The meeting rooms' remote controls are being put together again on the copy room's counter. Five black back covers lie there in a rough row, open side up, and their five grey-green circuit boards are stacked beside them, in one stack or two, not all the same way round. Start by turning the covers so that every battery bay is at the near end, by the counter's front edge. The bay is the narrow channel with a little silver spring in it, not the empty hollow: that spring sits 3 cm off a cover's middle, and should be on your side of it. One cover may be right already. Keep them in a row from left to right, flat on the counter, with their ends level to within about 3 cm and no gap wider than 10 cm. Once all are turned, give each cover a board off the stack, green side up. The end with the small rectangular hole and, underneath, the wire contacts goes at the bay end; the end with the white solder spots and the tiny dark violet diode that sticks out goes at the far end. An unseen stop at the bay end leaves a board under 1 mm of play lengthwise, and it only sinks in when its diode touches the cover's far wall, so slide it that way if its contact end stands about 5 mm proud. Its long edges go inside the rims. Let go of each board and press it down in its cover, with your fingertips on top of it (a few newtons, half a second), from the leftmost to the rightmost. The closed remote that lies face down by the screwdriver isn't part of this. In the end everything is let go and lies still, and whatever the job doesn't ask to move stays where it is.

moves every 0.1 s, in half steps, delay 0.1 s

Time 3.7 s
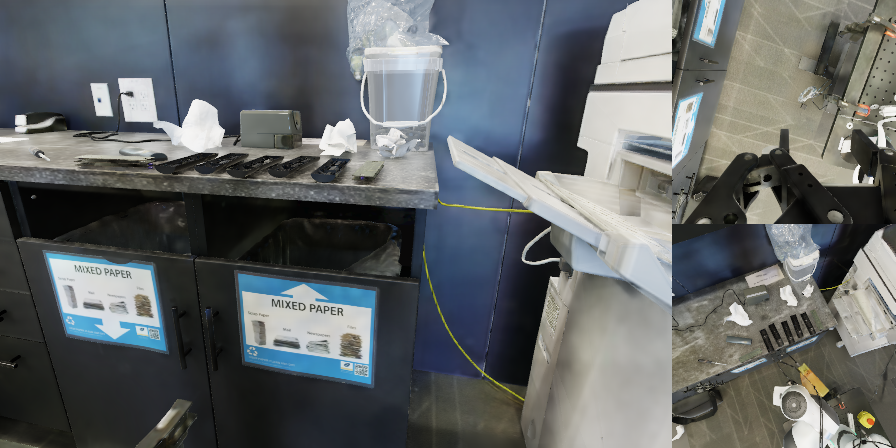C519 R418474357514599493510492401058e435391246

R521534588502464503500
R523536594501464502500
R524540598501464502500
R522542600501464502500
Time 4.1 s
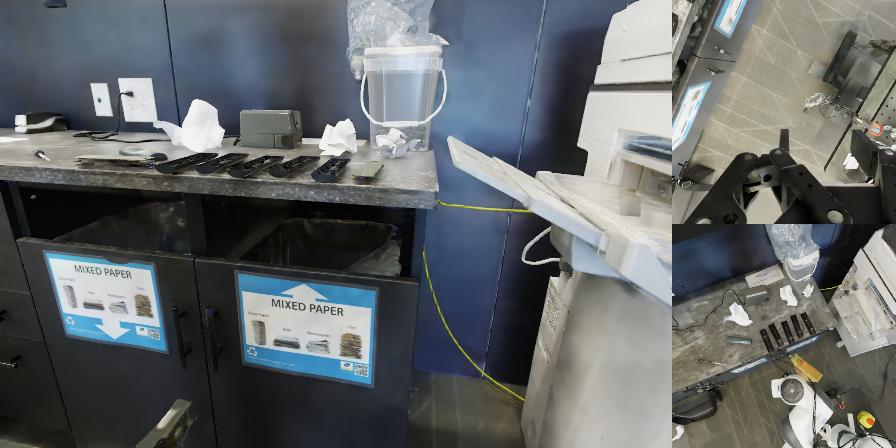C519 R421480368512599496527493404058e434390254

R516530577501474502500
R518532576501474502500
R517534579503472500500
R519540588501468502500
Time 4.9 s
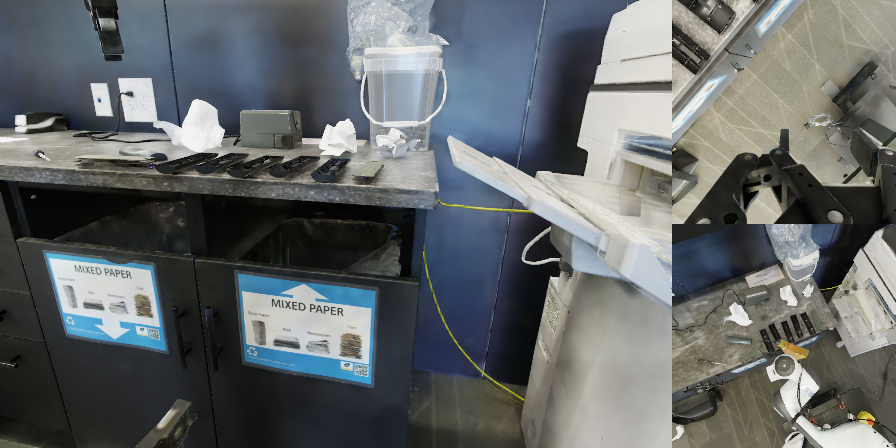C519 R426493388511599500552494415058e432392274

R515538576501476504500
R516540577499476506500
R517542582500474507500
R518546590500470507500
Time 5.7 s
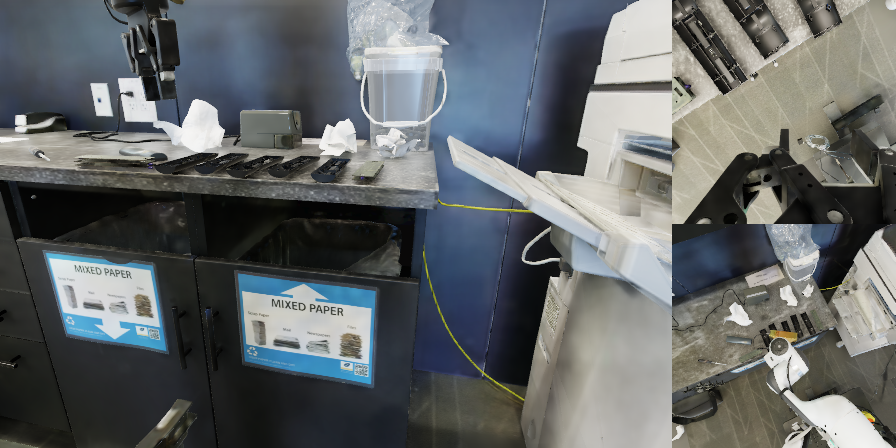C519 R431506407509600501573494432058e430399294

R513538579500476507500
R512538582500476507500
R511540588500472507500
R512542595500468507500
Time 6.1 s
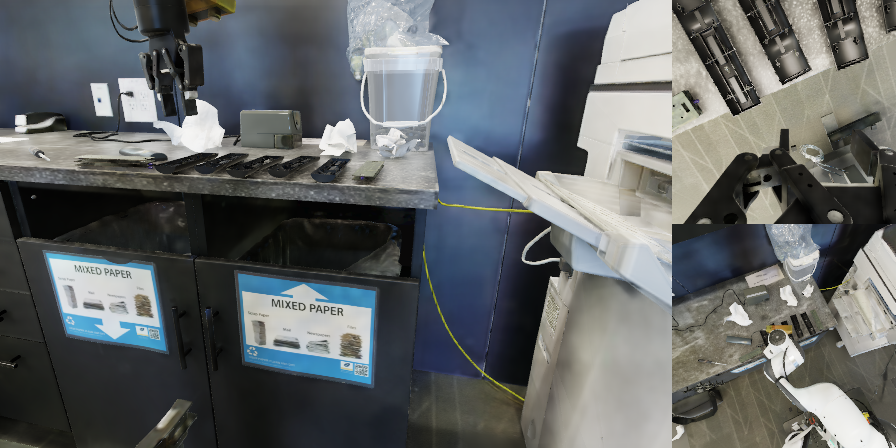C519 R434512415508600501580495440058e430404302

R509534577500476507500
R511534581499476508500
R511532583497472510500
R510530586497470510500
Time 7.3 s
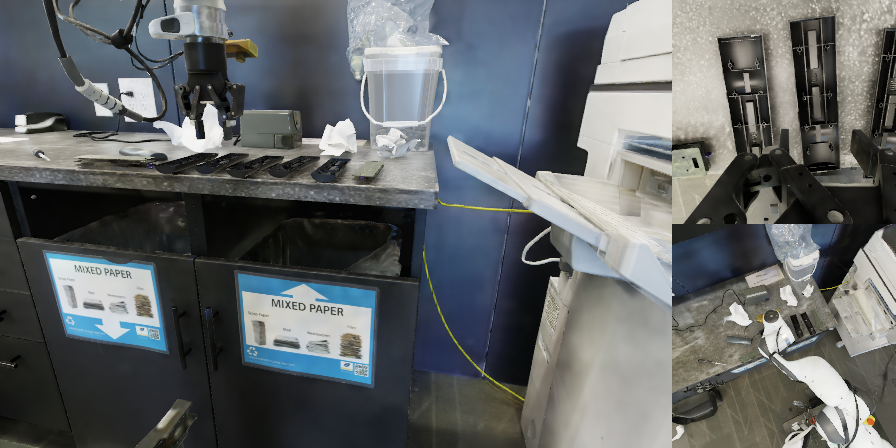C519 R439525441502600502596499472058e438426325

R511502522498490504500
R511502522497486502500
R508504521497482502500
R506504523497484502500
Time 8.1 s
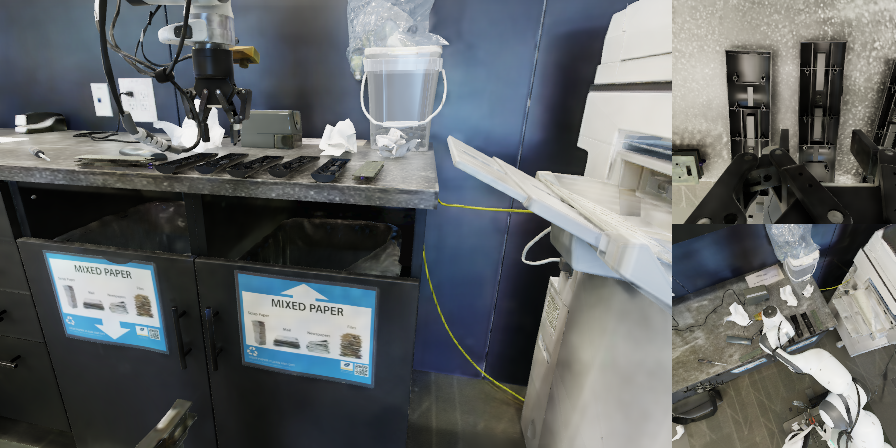C519 R441527446501600500599499483058e446436329

R501496502
R503496500
R504498499
R504500499
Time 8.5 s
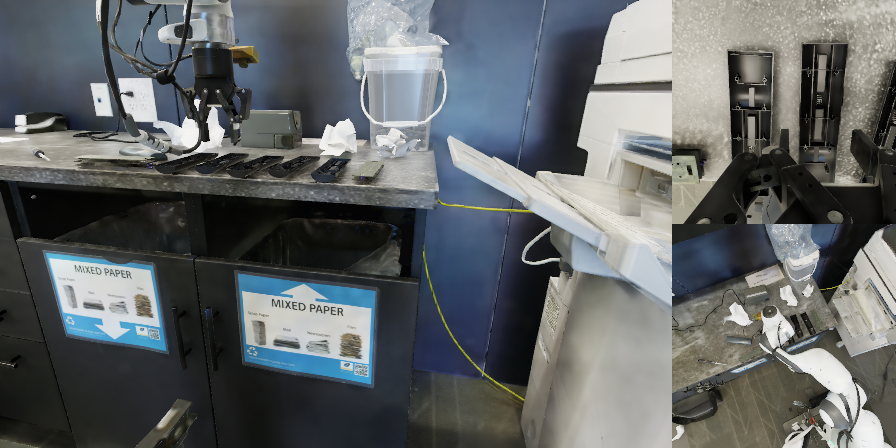C519 R440526447501600500599500484058e446436329

R503500500
hold
hold
hold
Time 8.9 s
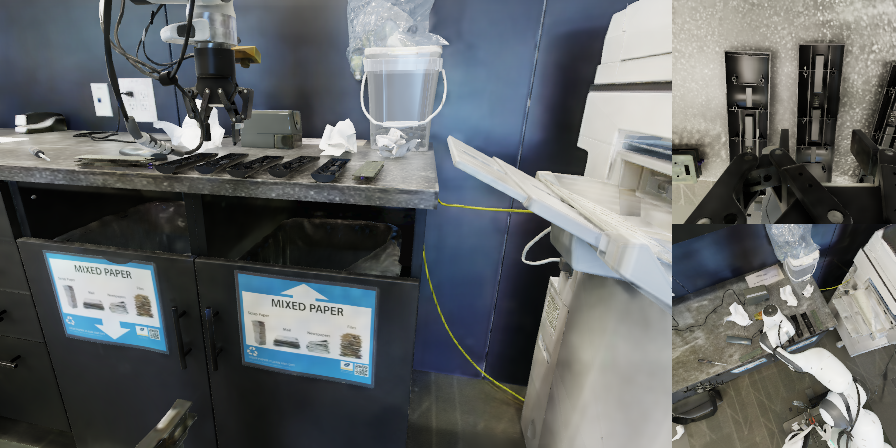C519 R441526447500600500599500484058e447437329

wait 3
R502514496
R506526491
R504540492
R504546492e529514499
R503542498e532514499
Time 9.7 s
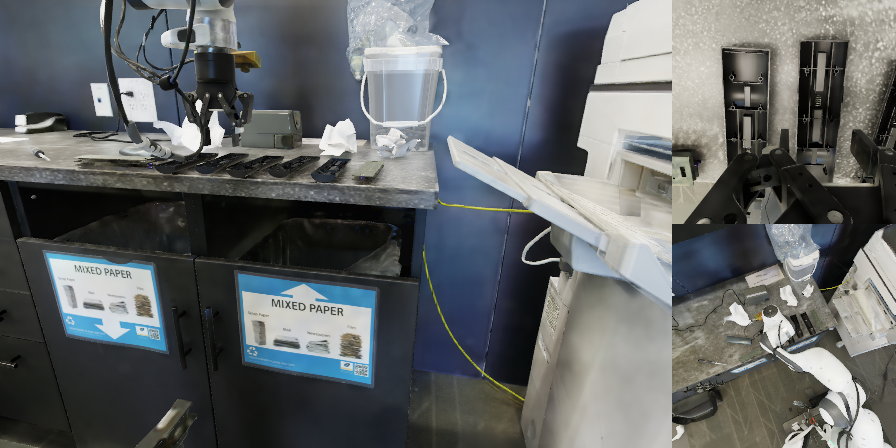C519 R441529446501600499599499485058e447438330

R500536500
R498530501504504502500
R496522501504504502500
R493518500504504502500e522506496
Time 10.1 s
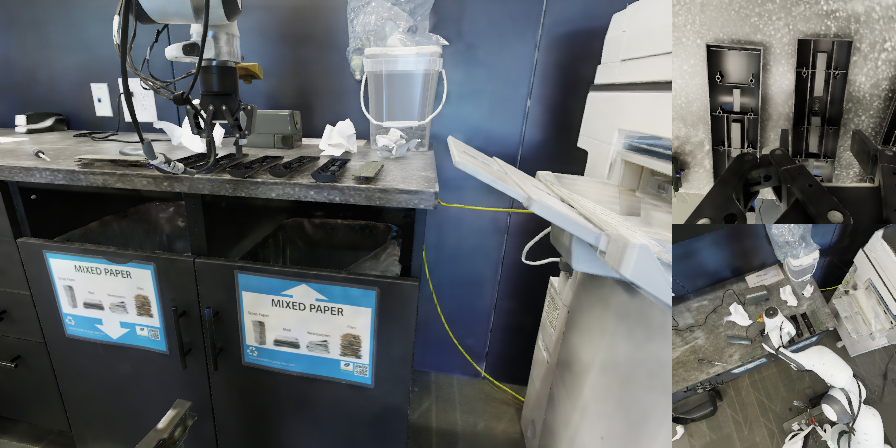C519 R442534446500600498599499487058e451441330

R493514500504504502500e525508497
R494514499504506502500
R495516496501506502500
R494516495500506500500
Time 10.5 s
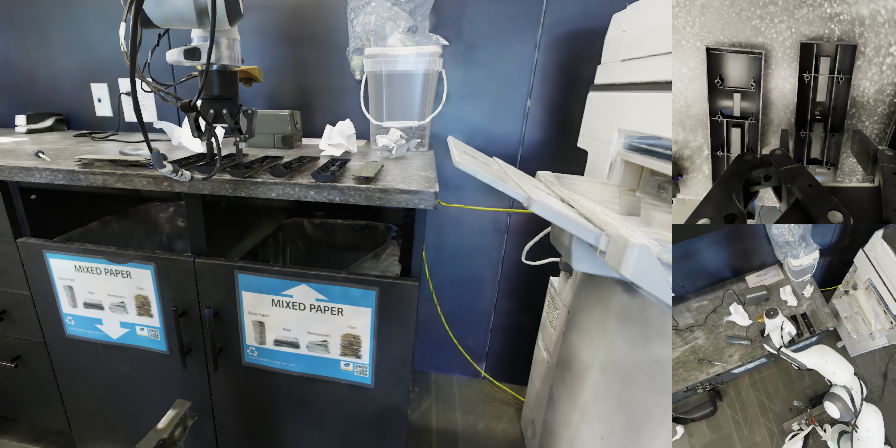C519 R442536446500600499599500488058e453443331

R492514496502506499500e518506497
R490512497502506499500e520508498
R492512496501506502500
R493514493501506502500
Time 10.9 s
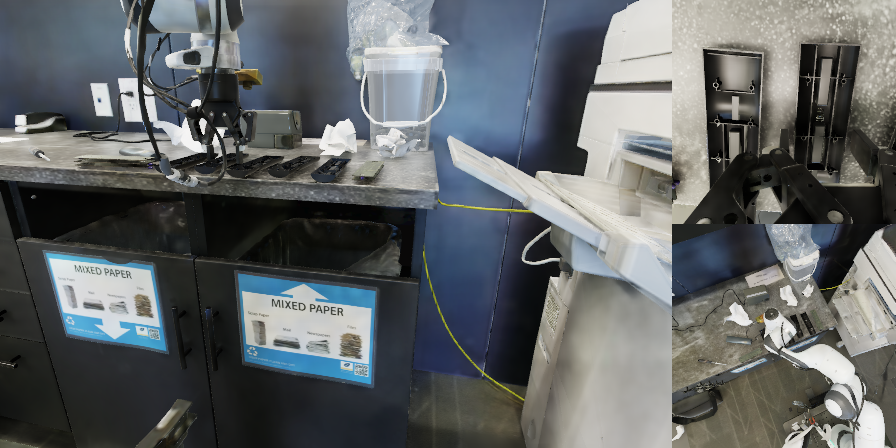C519 R442537447501600500599499487058e455444331

R494510492
R493508493
R491504494
R491504494
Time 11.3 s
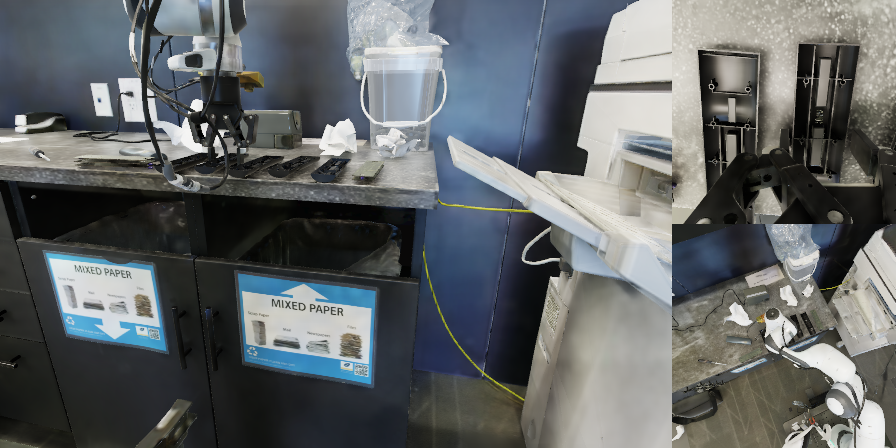C519 R443538447500600500599500487058e456445331

R491504494
R493504493
R496502495
hold
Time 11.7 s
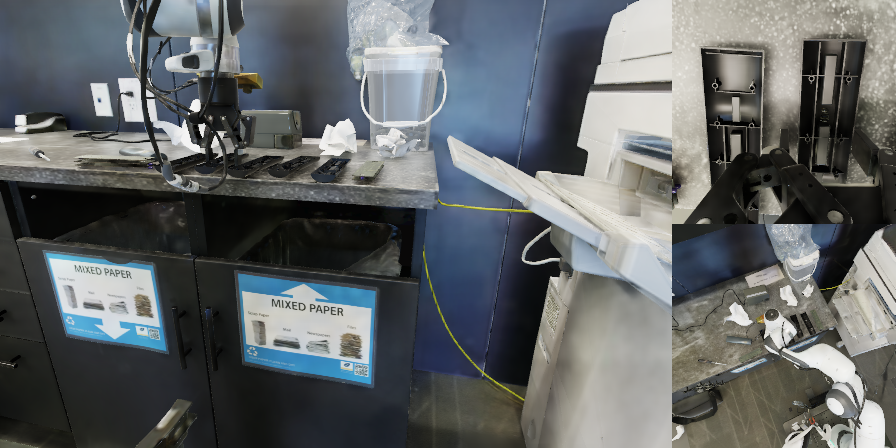C519 R441539446500600500599500485058e456445331

hold
hold
hold
hold
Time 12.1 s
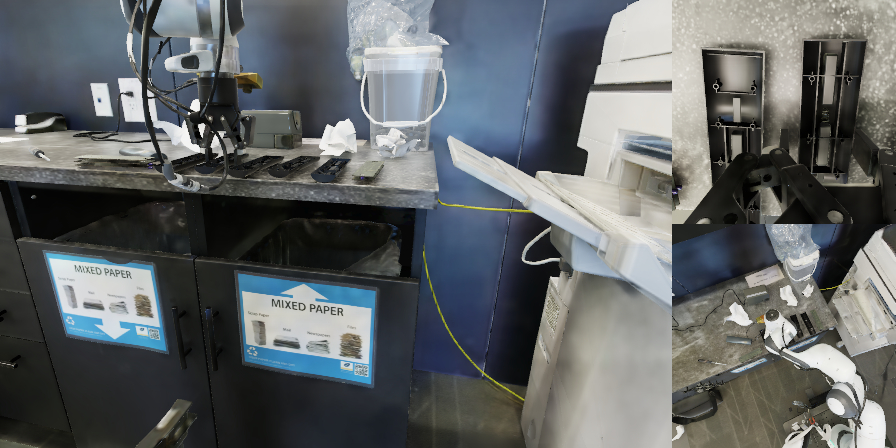C519 R441539446500600500599501485058e456445330

hold
hold
R503502500
R503504500
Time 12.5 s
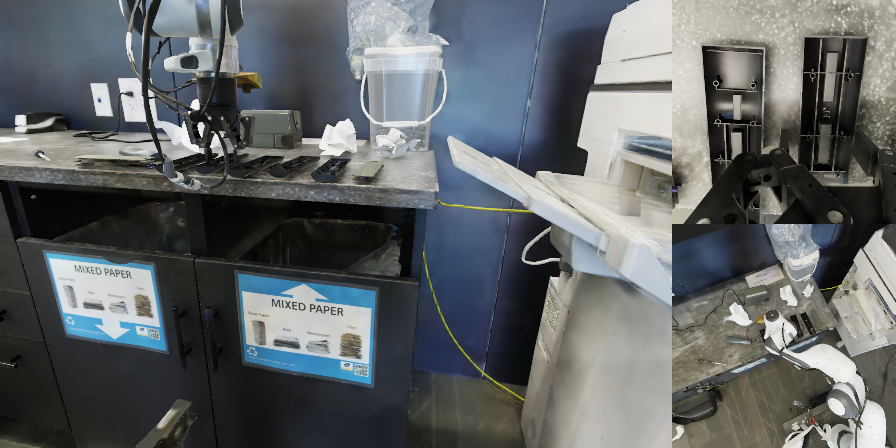C519 R441539446500600500599500485058e457444330

R503506500
R503510500
R503510500e510516503
R501510502e508516504
R501508502
R500510503
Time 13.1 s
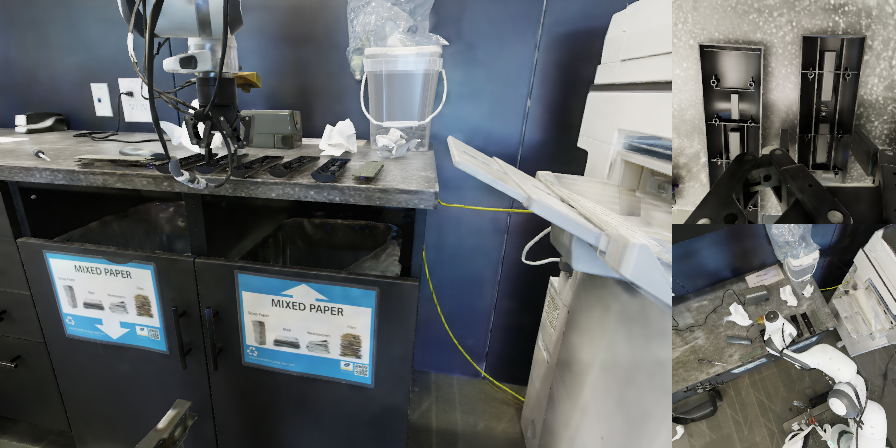C519 R442539445501600501599499485058e457444330

R498510504
R498510504
R498510504
R498510504
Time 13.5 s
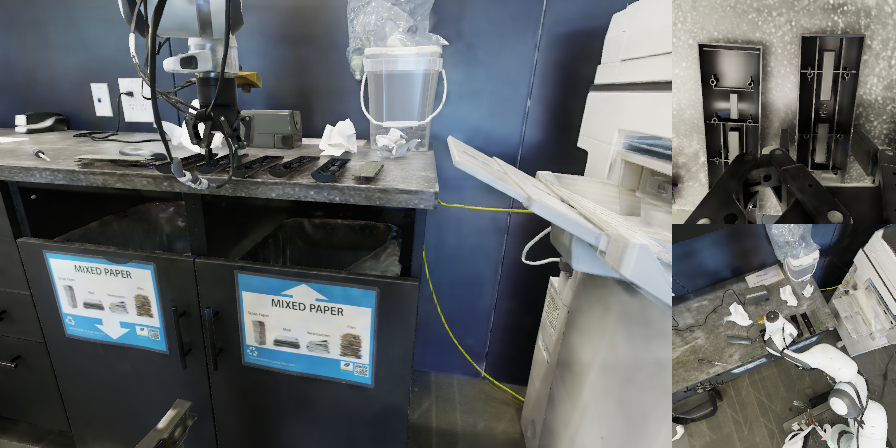C519 R442539445501600501599499485059e458444330

R498508504
R498508504
R498508504
R498508504
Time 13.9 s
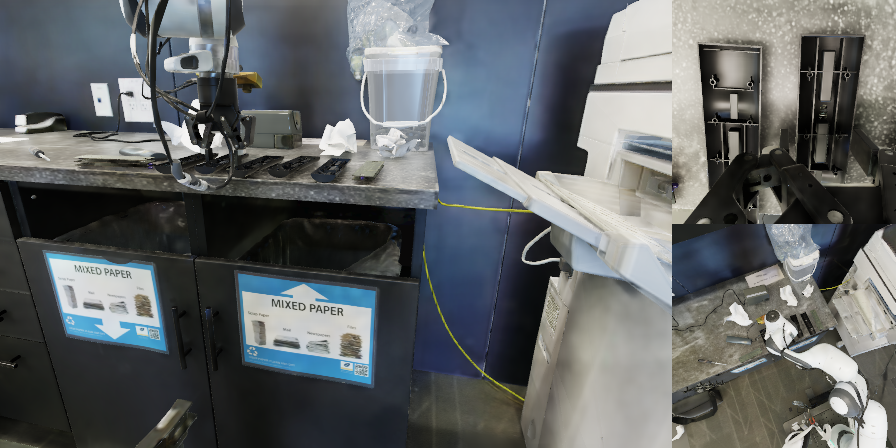C519 R442539445500600501599500485059e458444330

R498508504
R498498501
R499486498
R499486498
R500488497
R500488497
R500488497
R500488497498500501460
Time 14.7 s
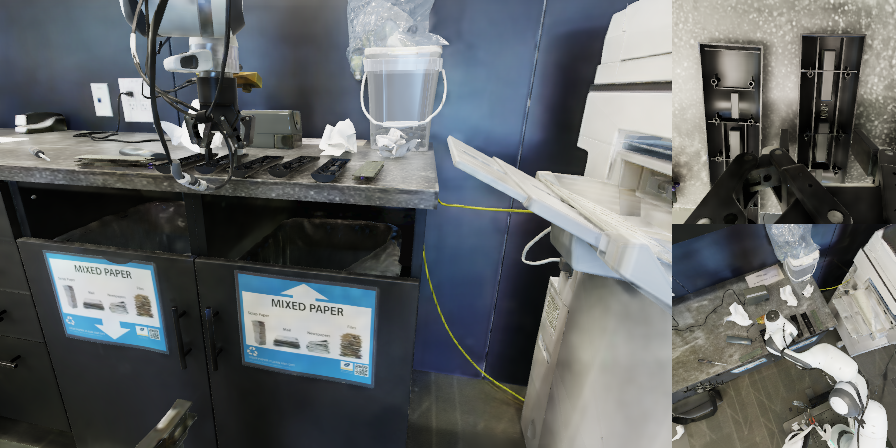C519 R442539445500600501599500485059e458444330

R500488497498500501460
R502490499498500501460
R502492499500500500460
R500494500500500500460
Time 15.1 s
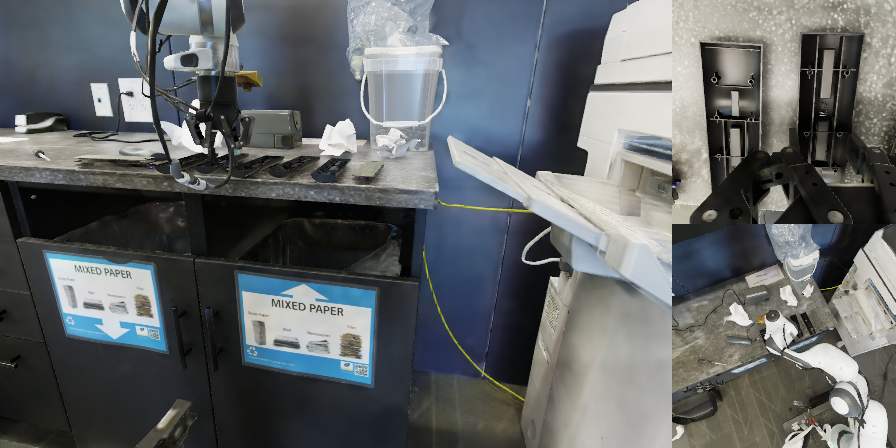C519 R442538445500600500599500485044e459444330

R500492500500500500460
R500494500500500500460
R500494500
R500494500
R500494500
R499496498
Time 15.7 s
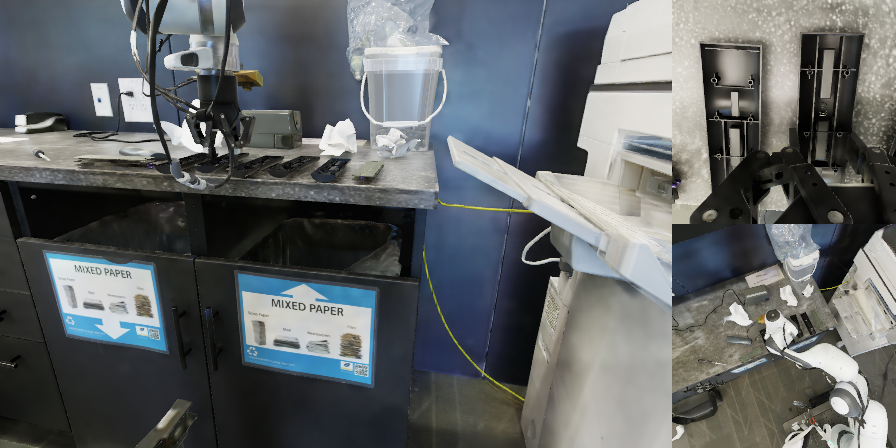C519 R442538445500600500599500485044e458444329

R499480498
R497466500
R497448500500514500490
R497436500500528500490e503484493
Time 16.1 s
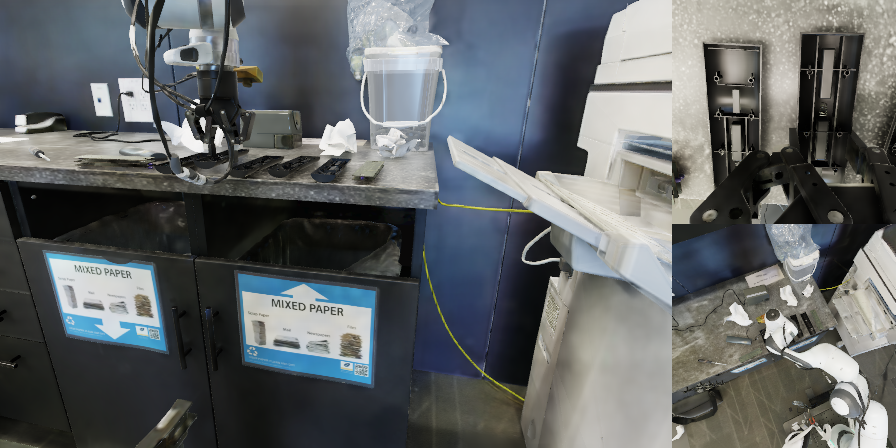C519 R442535445500600500599500484044e458443329

R499452498500568500490e498486494
R500474500500602500490
R507496500499624498490
R506506498498636501490
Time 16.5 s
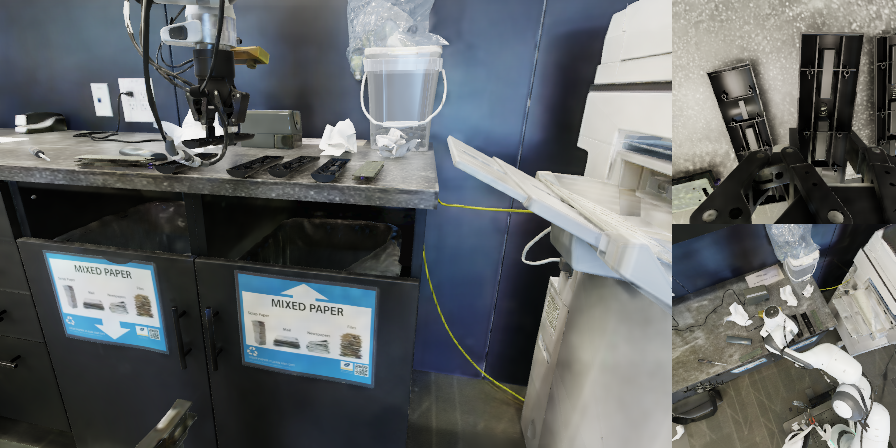C519 R441527445499600500587501451044e458440328

R507508500499640498490
R505506504500642497490
R503502508501642494490
R501502509503642493490
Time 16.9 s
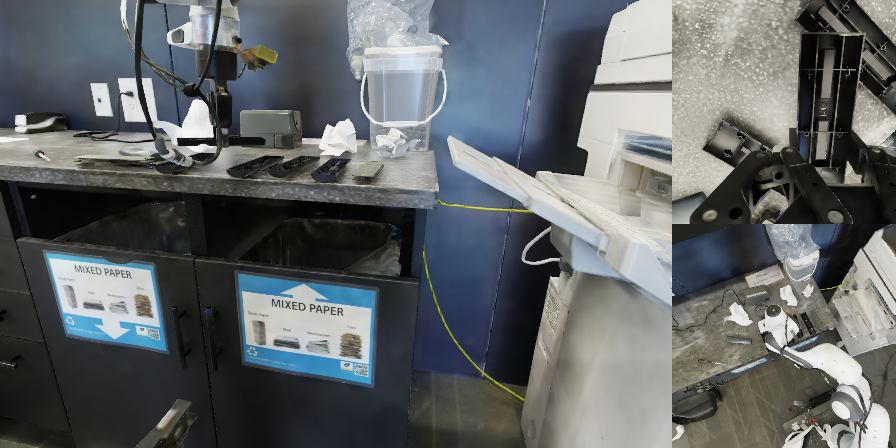C519 R441528444498600498533499406044e457439328

R503502508503642493490
R503502508504642495490
R504504505504642495490
R507506503504642495490e467472495
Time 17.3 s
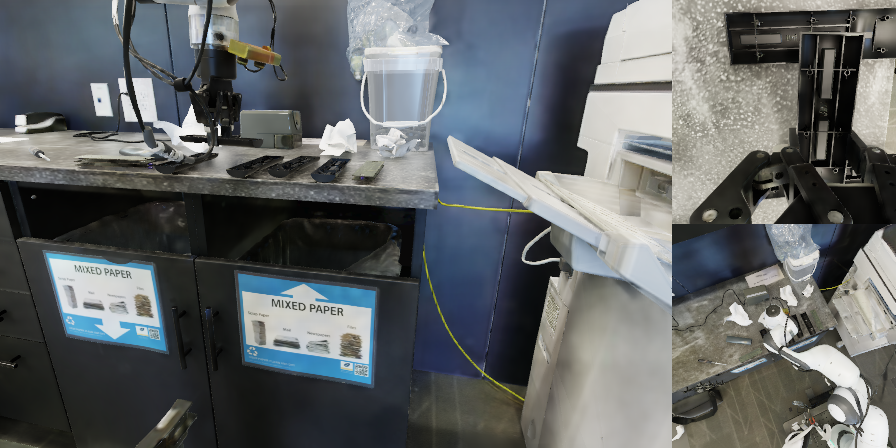C519 R441527445498600498461497408044e453438328

R507506500501642494490e465472496
R507506500501642494490
R504504499501642494490
R504504499503640493490
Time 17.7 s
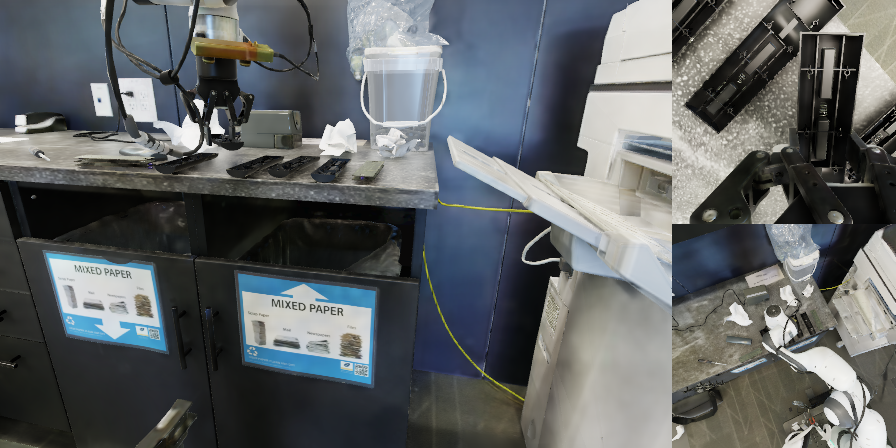C519 R441527445497600498409497459044e449435328

R503522493503612493490
R502534489501582494490
R501538487501552494490
R503540490502530496490
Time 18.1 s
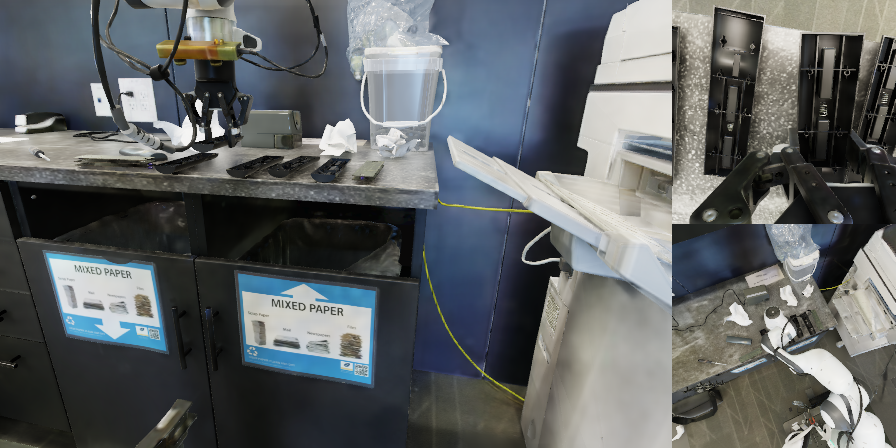C519 R441529445498600499401498513044e447434328

R503536493502516496490
R504534495502508496490
R502532496
R500530500
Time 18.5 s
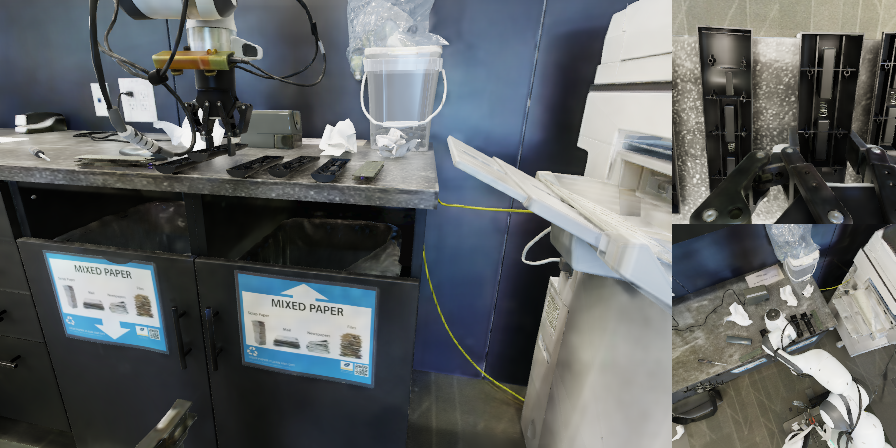C519 R441533444499600498402499522044e446434328

R498532501
R500534503
R498532504
R499530506
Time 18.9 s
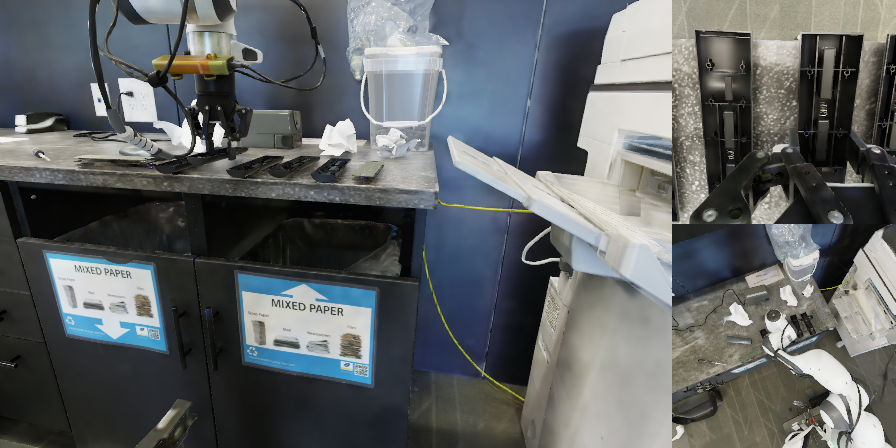C519 R442534443499600498403499522044e446434328

R499526506
R499522506
R499520506
R499520506
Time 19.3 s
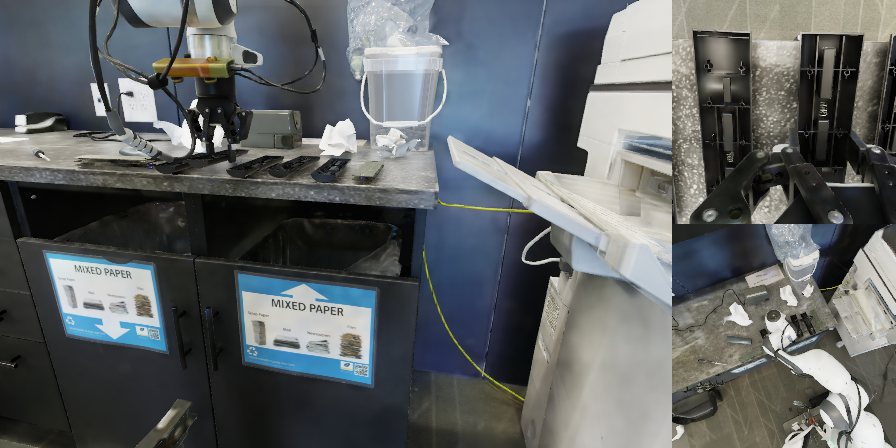C519 R442535443499600498403499523044e446435329

R498518504
R500514503
R501506502
hold
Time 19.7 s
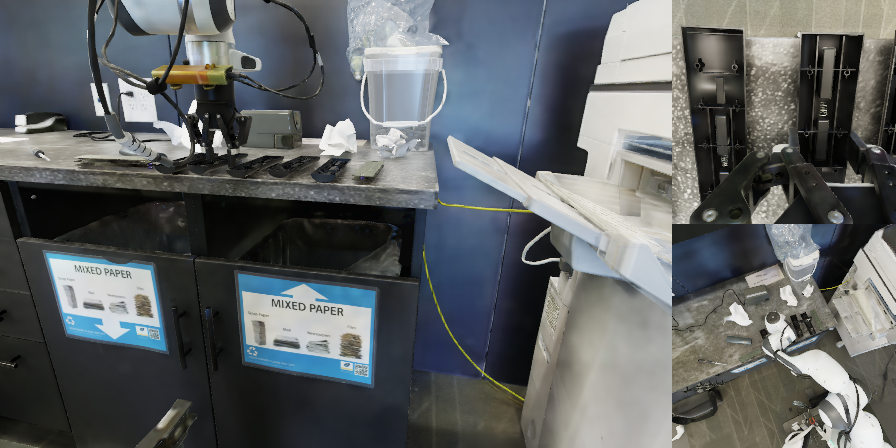C519 R441538444500600499403500523044e446435329

R503496500
R503496500
R503496500
R503496500
R503496500
R503496500
R503496500
R503496500
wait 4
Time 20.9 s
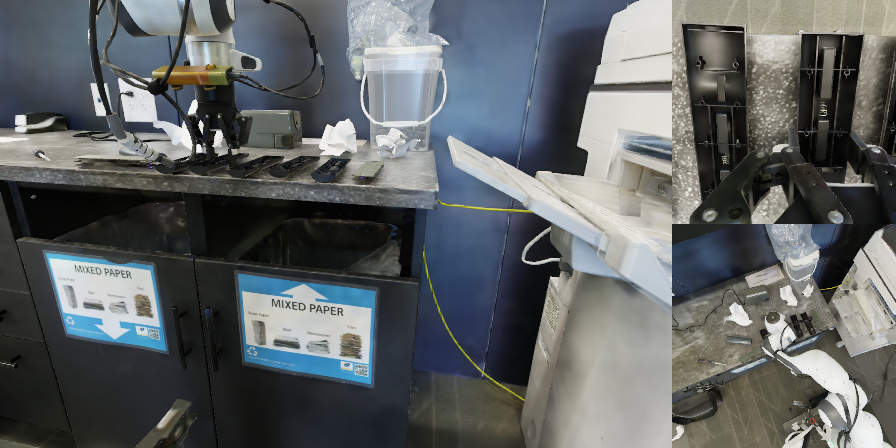C519 R441538444500600500403500523044e446435329

hold
R500500497500500500514
R500500497500500500513
R500500497500500500513
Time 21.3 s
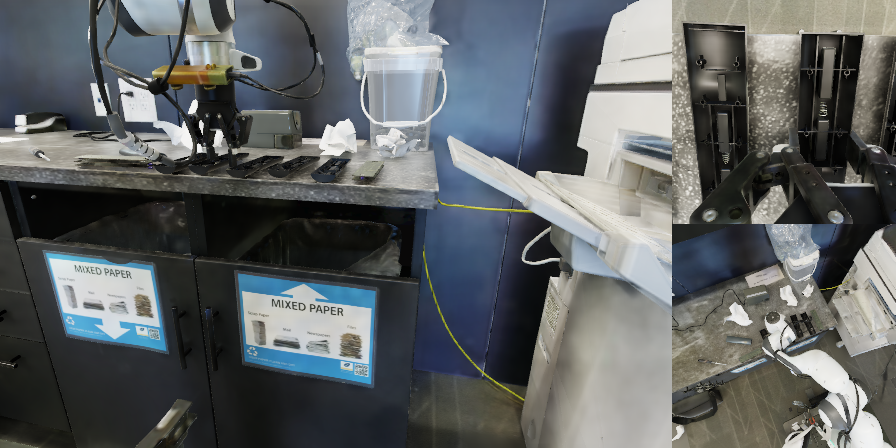C519 R442538444500600500403500523047e446435329

R499500498500500500507
R498502497
R498502497
R498502497
R498502497
R498502497
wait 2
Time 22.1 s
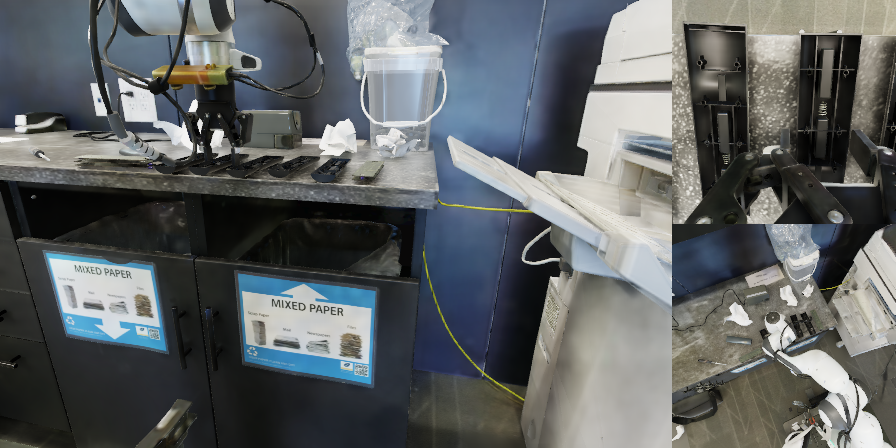C519 R442538444500600500403500523057e446435329

R499482498
R500462500
R514452495
R528452487498502501500
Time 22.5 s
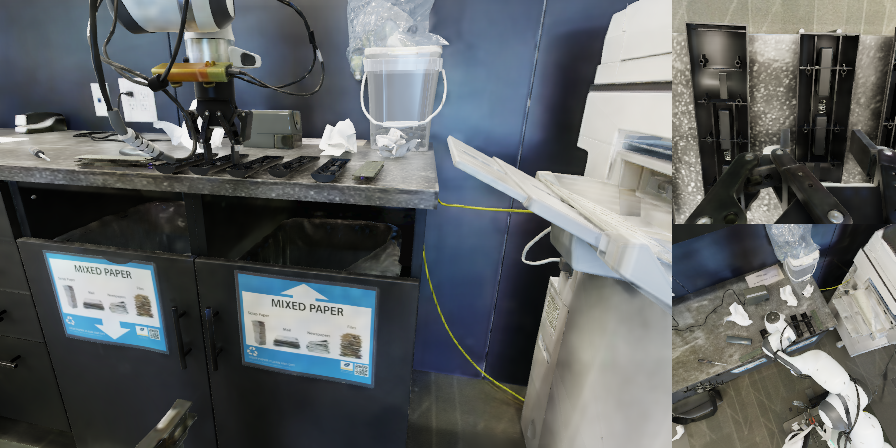C519 R442537444501600500403501523057e446435329

R551468478
R562484473
R561496471496502505500
R550502474
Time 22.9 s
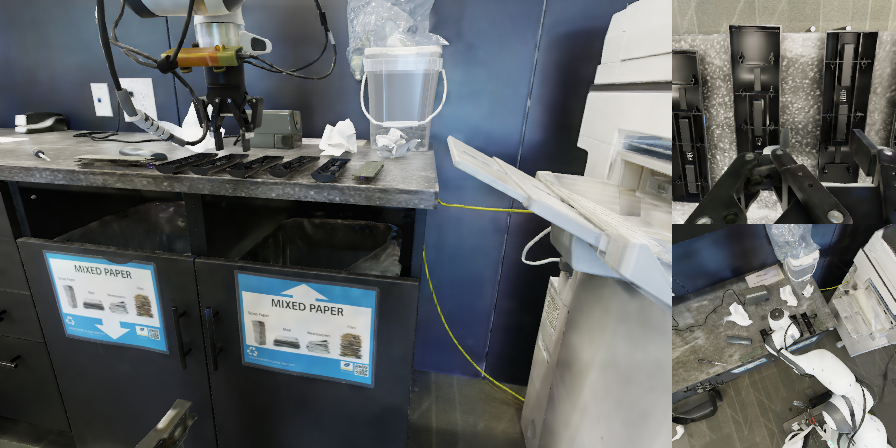C519 R449530443502600501403502525057e448431326

R535502480
R522500486499496506500
R509498491499496506500
R505498494502496506500
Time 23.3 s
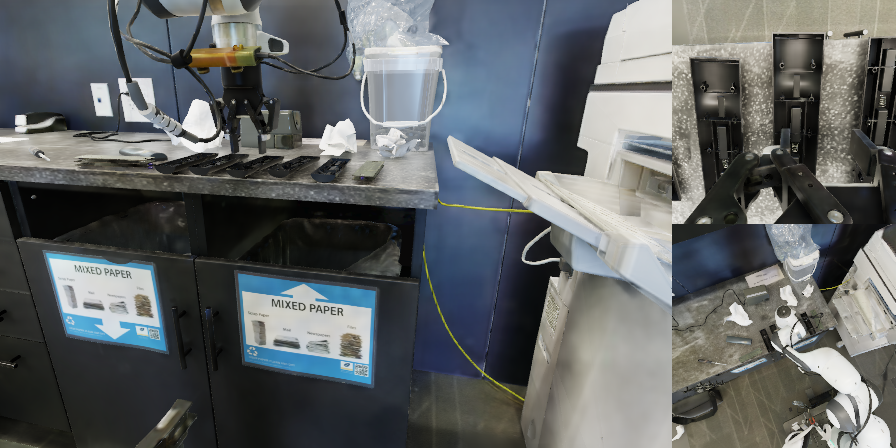C519 R456531440502600499404502527057e451430325

R506500495502496506500
R509500496502498506500
R512502496502498506500
R513502498502498506500
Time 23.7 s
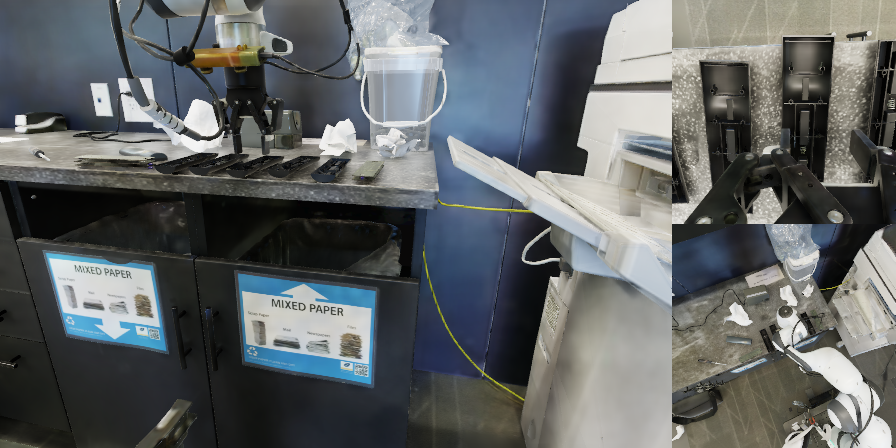C519 R459531439502600499404503527057e451429324

R509502499502496506500
R503500500502496506500
R498498501502496506500
R495498504502496506500
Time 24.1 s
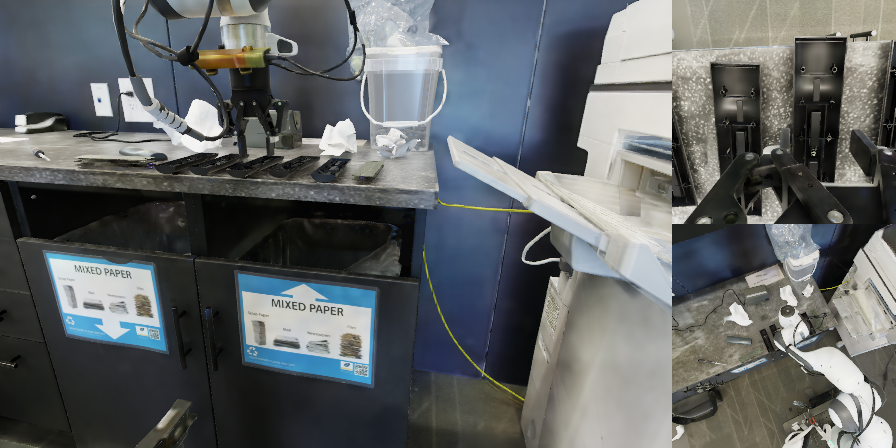C519 R461532438502600499404503528057e452429324

R495498504502496506500
R495498504502496506500
R495498504502498506500
hold
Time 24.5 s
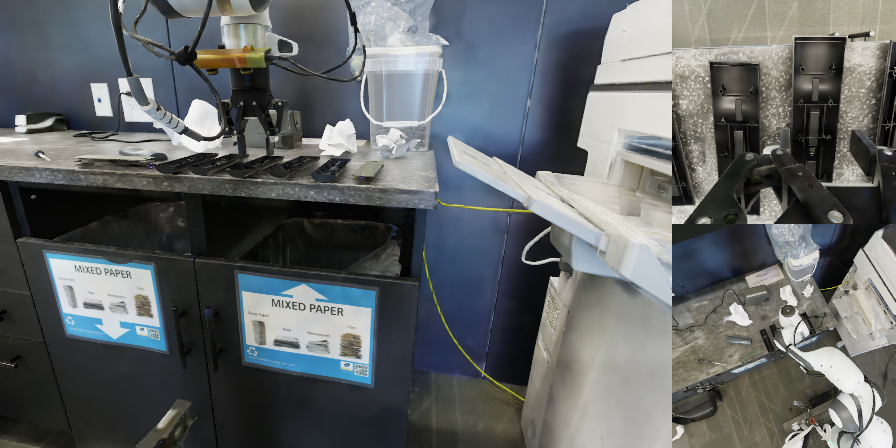C519 R460532438501600499404501527057e452429324

hold
hold
hold
hold
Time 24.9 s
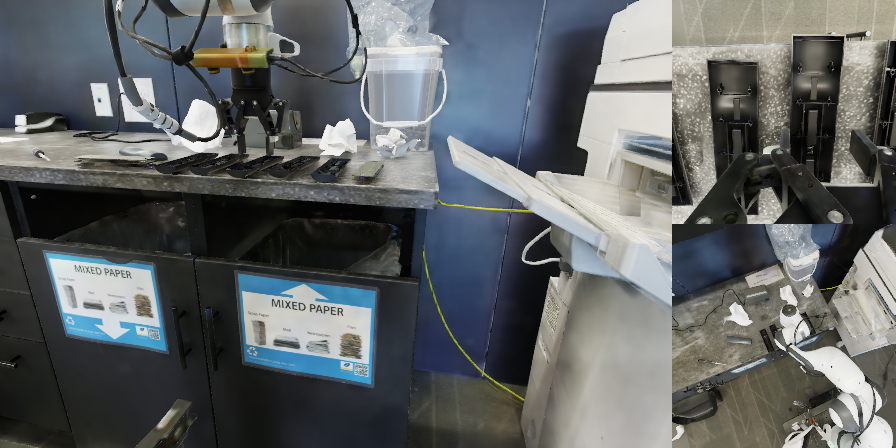C519 R460531439499600500403500526057e453429323

hold
R503514500
R507528500
R507534500
R508536501
R506532505
R506526508
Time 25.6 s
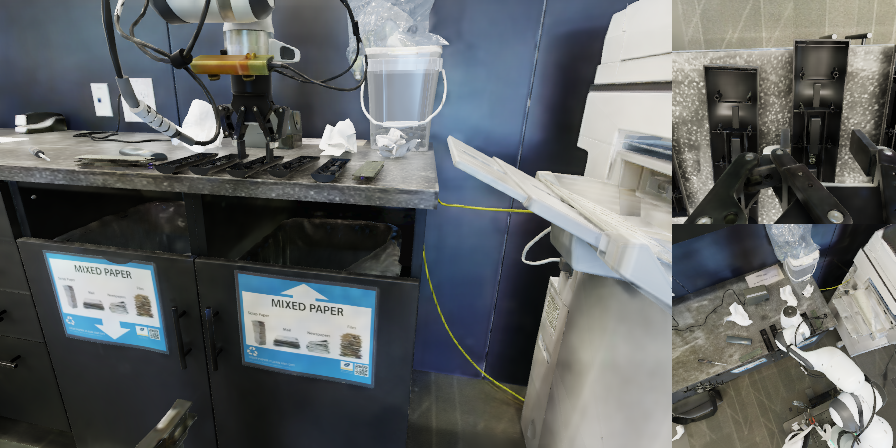C519 R460534438499600500404499526057e453429323

R506520508
R507516510
R507512510
R509512509
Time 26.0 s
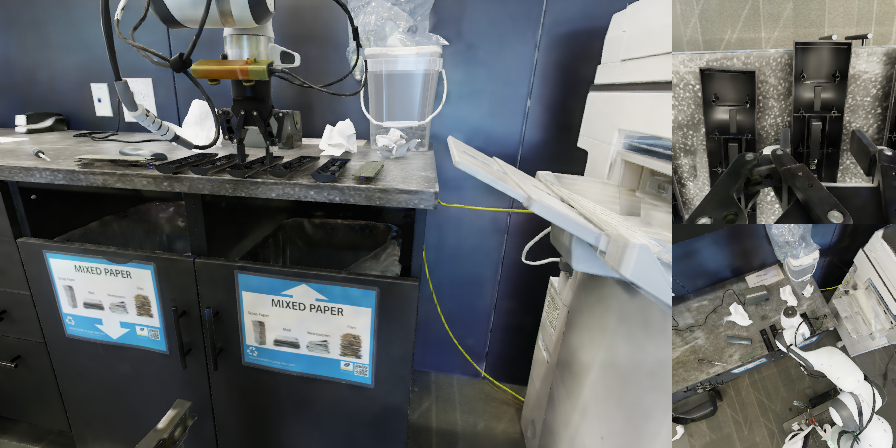C519 R460536437499600500404499526057e453429324

R509512509500498497460
R509512509500498497460
R507512510500498497460
R506508508500500497460
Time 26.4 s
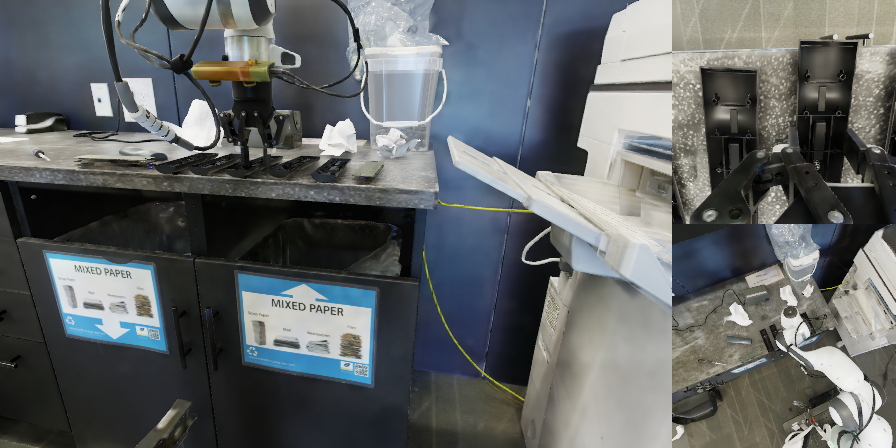C519 R460536437499600500403499526044e453430324

R504508509500500497460
R504508509500500497460
R504508509
R505508506
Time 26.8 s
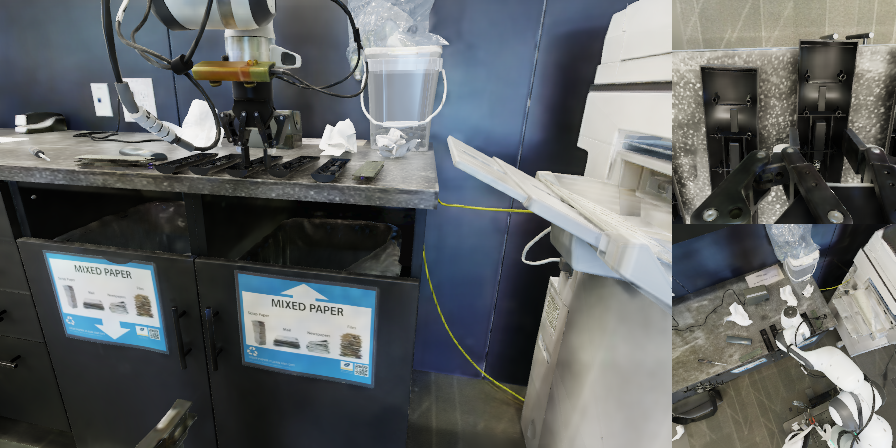C519 R460536438499600500403499526043e453430324

R504508505
R502508503
R501490502
R501474502
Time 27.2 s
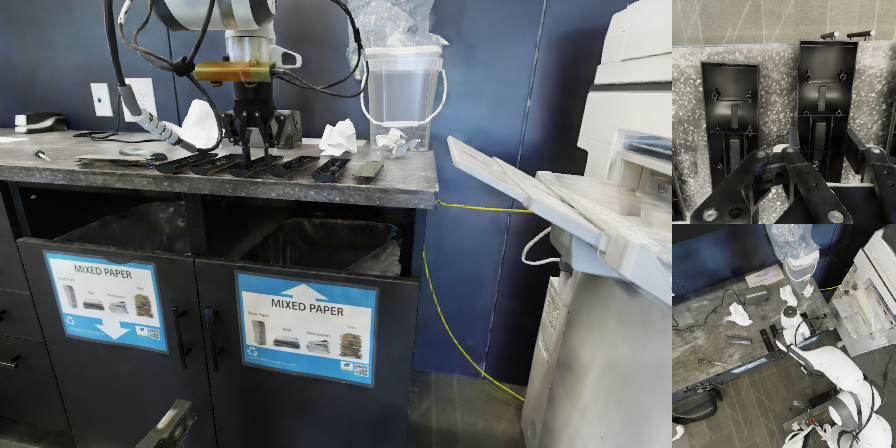C519 R461536438499600500403499526043e453430324

R501452502499484498490
R500432500499470498490
R498438494497432500490
R495450489496400498490
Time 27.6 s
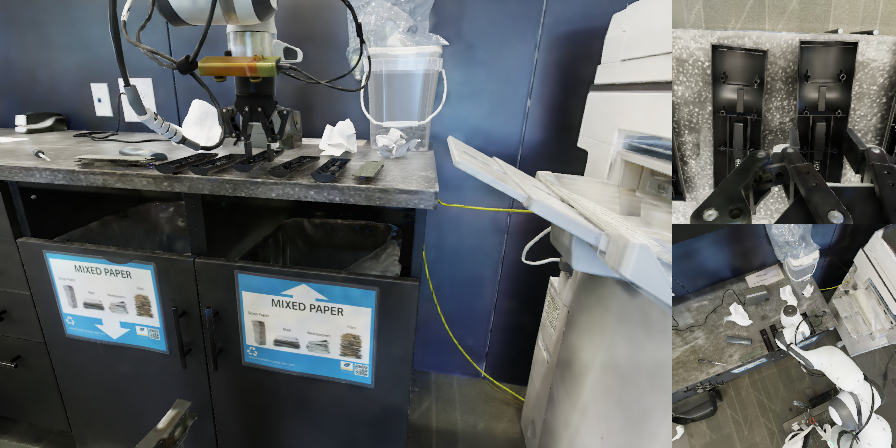C519 R462533440500600502401500516043e454430324

R496464484496378501490
R497474482496368501490
R498478484496364501490
R497482485496362501490
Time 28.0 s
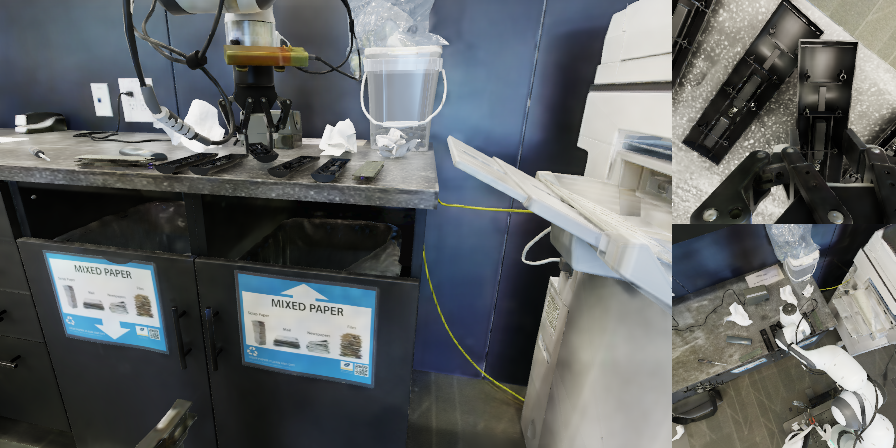C519 R461530440501600501410502456043e456430323

R493484487497362502490
R493482490497362502490
R494482492497360502490
R495480494497360502490
